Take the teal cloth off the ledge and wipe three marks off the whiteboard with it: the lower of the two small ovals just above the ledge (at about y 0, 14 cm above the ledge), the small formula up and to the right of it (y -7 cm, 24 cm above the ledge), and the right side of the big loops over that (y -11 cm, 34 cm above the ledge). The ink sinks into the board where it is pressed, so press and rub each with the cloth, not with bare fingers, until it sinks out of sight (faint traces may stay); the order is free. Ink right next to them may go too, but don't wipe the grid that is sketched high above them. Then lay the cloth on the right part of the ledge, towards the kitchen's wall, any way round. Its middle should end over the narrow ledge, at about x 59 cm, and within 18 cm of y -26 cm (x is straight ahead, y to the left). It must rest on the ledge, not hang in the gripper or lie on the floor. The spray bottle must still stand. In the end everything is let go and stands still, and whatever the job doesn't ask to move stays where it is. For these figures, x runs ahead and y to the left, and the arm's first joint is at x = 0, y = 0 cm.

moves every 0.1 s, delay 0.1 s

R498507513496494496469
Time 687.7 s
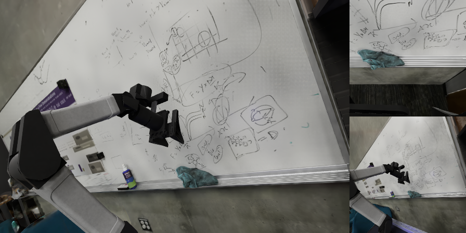C505 R485538421543567561581501441074

R496514525493489492469
R494522534488484490482
R494529535485483489500
R496529535484483487500
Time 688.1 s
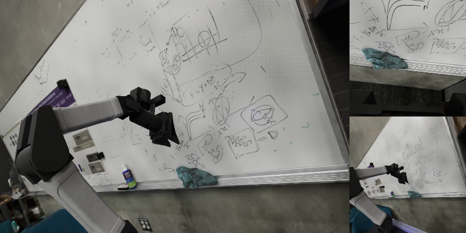C505 R482542431540567563588492453044

R497526535485482486500
R498525535485482485500
R498526534485482485500
R497526534485482485500
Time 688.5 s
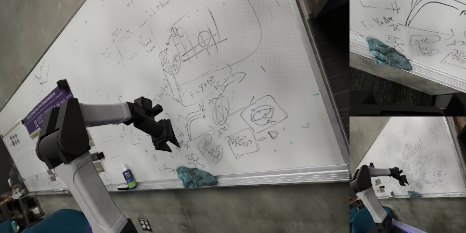C505 R481549443537570562593475472041

R497527534485481485500
R497527535485481485500
R496528535484481485500
R496528535484481485500
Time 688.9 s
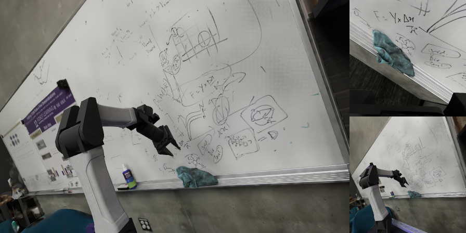C505 R479556455535573559592461494041

R496529535485481485500
R496530535485480485500
R496531535485480485500
R496532535485480485500
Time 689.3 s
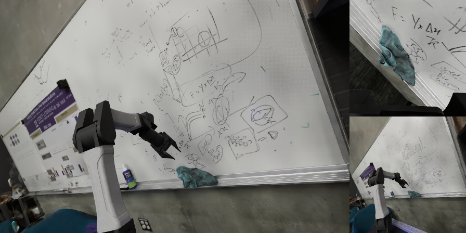C505 R478563467533575557585450517041

R496533534484480485500
R496535532484480485500
R496537530483480485500
R496538525483481486500
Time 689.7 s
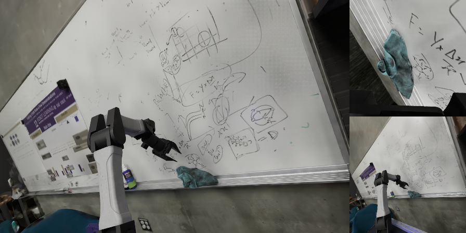C505 R477570480533577555572442538041

R497537521484483488500
R497533516486485489500
R498525509490489492500
R498524506490491493500
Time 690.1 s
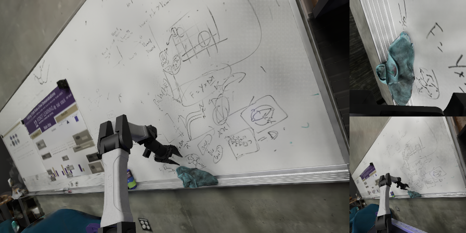C505 R477577486533579552560440553041

R498524506491492494500
R497526505491492495500
R496528502490493495500
R496527502491493496500
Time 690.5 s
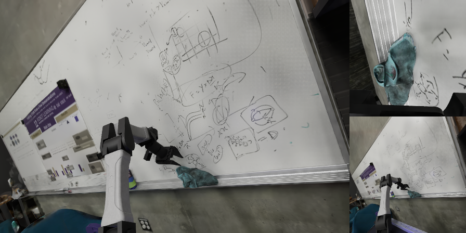C505 R478579489533579551554439559041

R496525503492494496500
R496525502492494496500
R496525503492494496500
R495523501493495497500
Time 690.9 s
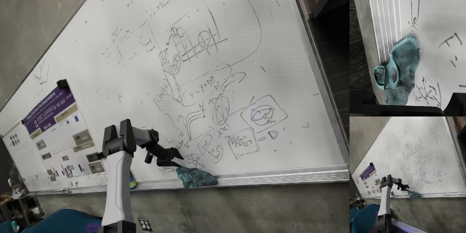C505 R478581491534580551549439562041

R496521499493496498500
R496518498494498498500
R496518497494498499500
R495519496494498499500
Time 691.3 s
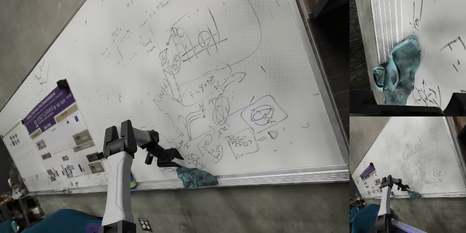C505 R478581492534579551548439563041

R495520496494498499500
R496518496495499499500
R497512496496499500500
R500505497
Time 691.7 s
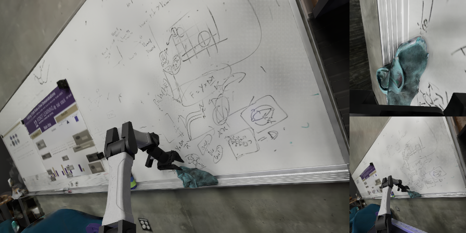C505 R477586491533582547546442567041

hold
hold
hold
R502509506
R503518512
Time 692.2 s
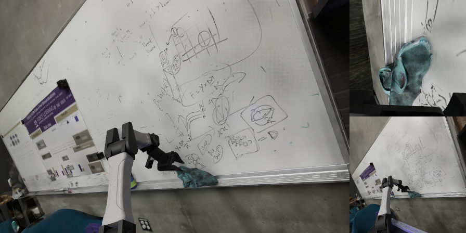C505 R477586491533582547546442568041

R503528513
R504532509
R504526508
R505520508
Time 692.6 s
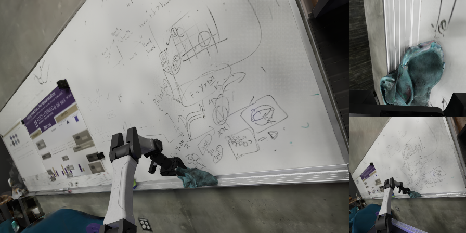C505 R477597494533583546546444569041

R504516506
R503515505
R502511504
R502510502
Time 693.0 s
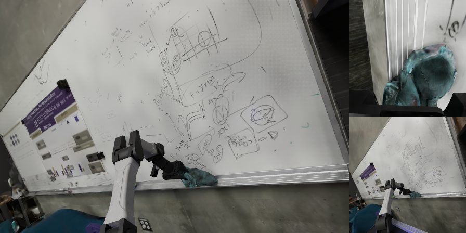C505 R477601495533582547546443568041

R502508500
R501507500
R500507498500500500489
R500507496500500500488
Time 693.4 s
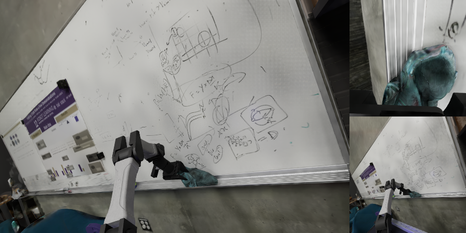C505 R477601496534581548545442567035

R500508495499500501466
R499510492498500502474
R499510493498500502483
R498510493498500502485
